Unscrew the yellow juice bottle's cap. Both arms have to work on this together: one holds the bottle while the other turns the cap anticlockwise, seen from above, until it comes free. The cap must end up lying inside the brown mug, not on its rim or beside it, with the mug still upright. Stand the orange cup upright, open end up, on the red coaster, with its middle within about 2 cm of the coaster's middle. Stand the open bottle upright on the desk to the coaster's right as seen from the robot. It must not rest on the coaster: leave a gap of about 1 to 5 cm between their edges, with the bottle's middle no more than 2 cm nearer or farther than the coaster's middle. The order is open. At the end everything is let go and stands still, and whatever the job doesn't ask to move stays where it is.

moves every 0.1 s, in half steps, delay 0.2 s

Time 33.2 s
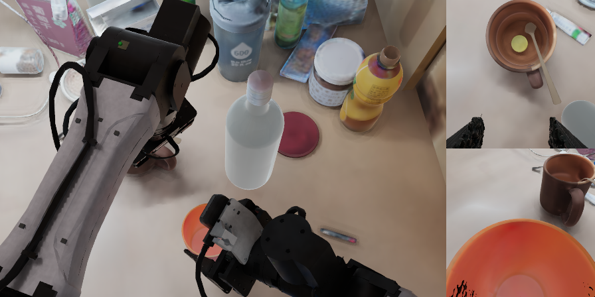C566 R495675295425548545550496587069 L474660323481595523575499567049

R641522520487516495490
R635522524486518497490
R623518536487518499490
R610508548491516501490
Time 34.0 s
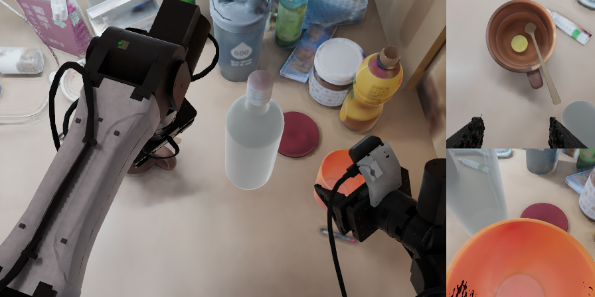C566 R542679318448555565578500562069 L474660323481595523575499567049

R463488576520492504490
R461482566518494503490
R471474555516498502490
R477476547514502503490
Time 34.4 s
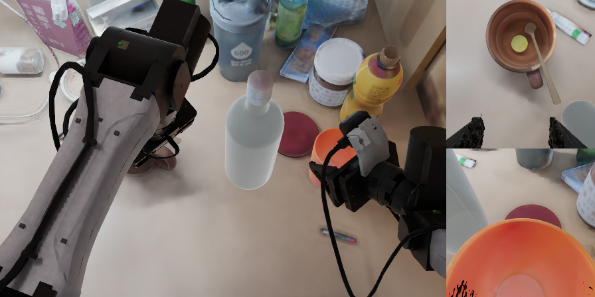C566 R540686329446556563576501565069 L474660323481595523575499567049

R485478531509504504490
R490480520505504504490
R494478515505502504490
R495478513
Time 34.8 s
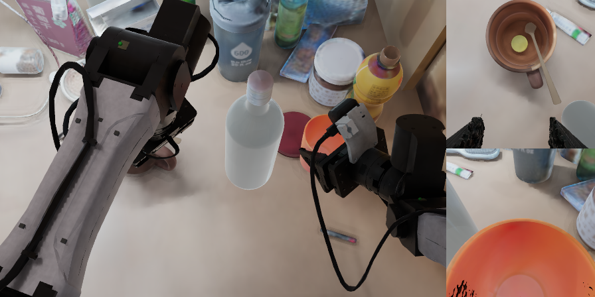C566 R537686334446553565576498565069 L474660323481595523575499567049

R494482509
R494484509
R495486507
R497488503
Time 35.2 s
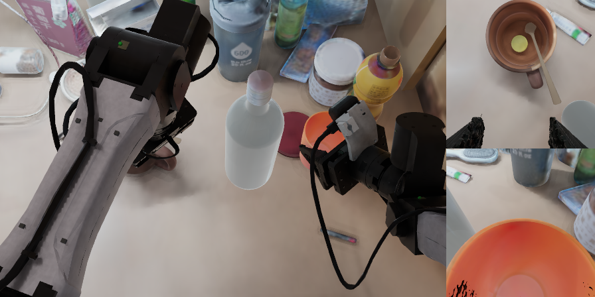C566 R537685335446552566576498565069 L474660323481595523575499567049

R497492501
R498496499
R498496499
R498496499
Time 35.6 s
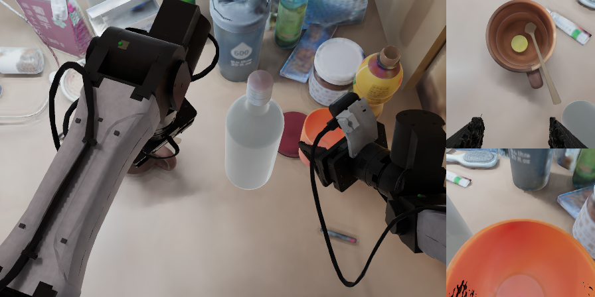C566 R537684336445551566576498564069 L474660323481595523575499567049

R500496500
R500496500
R500496500
R500496500
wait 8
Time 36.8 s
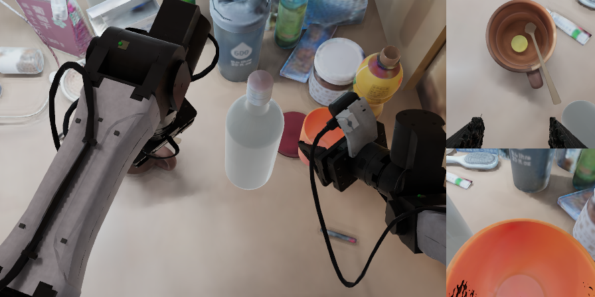C566 R536683336445551566576498565069 L474660323481595523575499567049

R494502509
R486502518
R477508536
R472520549
R475536550494504498490
R480542544494504498490
R488540534496504499490
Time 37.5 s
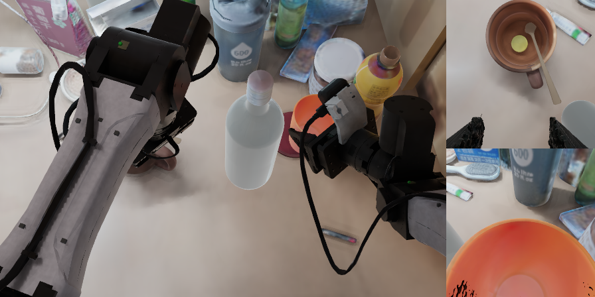C566 R532682341444550566575497566069 L474660323481595523575499567049

R493540529
R498538521
R499538514
R501534509
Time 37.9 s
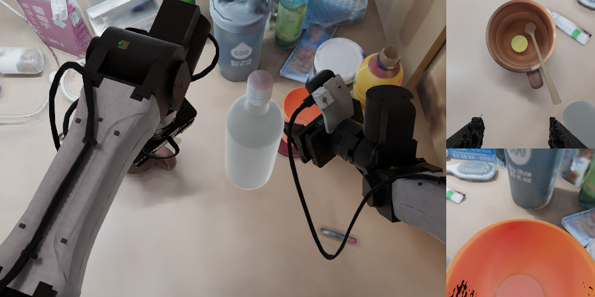C566 R529685346445551566575497566069 L474660323481595523575499567049

R501532507
R501528503
R502528501
R502528501
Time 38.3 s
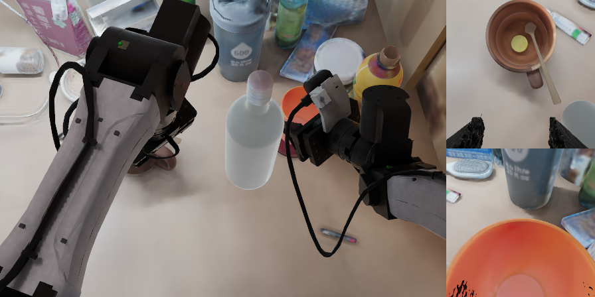C566 R529687347445550567576497565069 L474660323481595523575499567049

R503530499494502500490
R503530499494502500514
R503530499494502500510
R503526497494502500506
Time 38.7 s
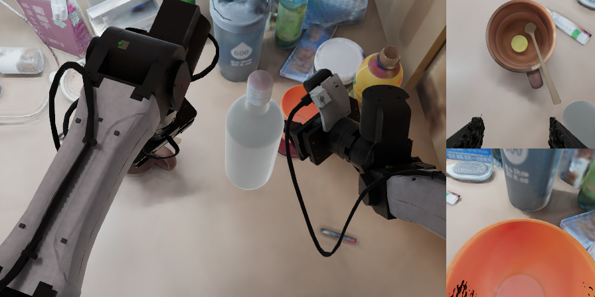C566 R529687348445549567576496565070 L474660323481595523575499567049

R501518496
R501510496
R501508496
R501508496
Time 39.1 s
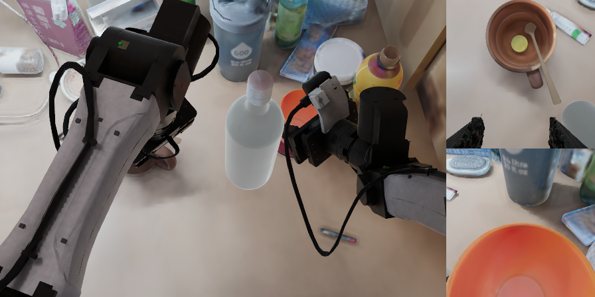C566 R529689348445551567576497565078 L474660323481595523575499567049

R507504483
R514500471
R527492448
R538476431
R546446417
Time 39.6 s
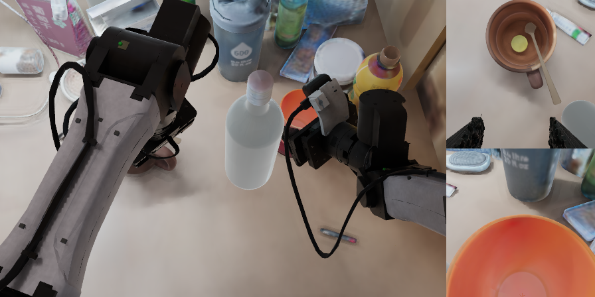C566 R529691346446552566576498565078 L474660323481595523575499567049

R552434407504496500500
R545446404501492498500
R539464403494490498500
R525488415487490499500
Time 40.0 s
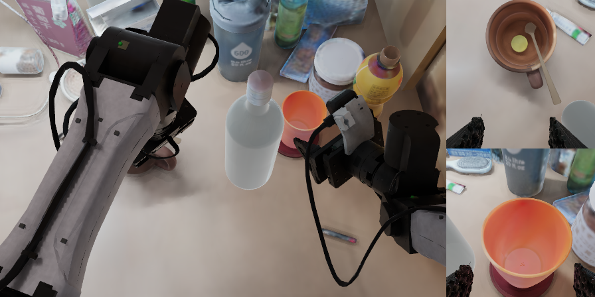C566 R537682337448548570579496561078 L474660323481595523575499567049

R519504421485490500500
R506516438485490500500
R500522451487490499500
R495522464489490500500
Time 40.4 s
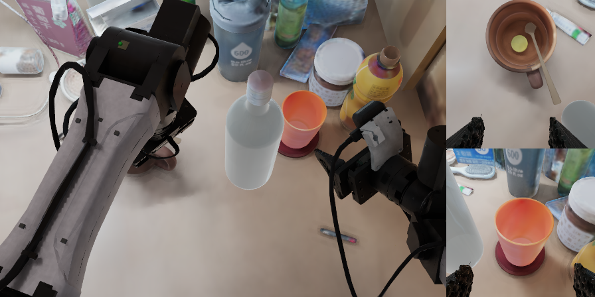C566 R542674329448547571579495561078 L474660323481595523575499567049

R497518469492492499500
R499514471494492500500
R498512473494494500500
R498508478496494500500
